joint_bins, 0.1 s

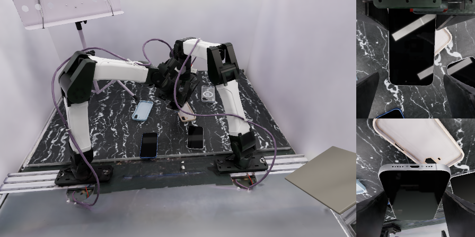R joints 27 126 114 -79 0 56, 352 -99 102, -1 0 -100, -50 -87 1, 72. L joints -58 102 79 -26 -19 -20, 280 -58 137, 60 -35 -72, -50 -86 -1, 85. Camera -503 -10 719, 75 -6 -66, -9 -100 0

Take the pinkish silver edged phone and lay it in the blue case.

128 128 127 128 128 128 166 128 128 126 131 127 128 255
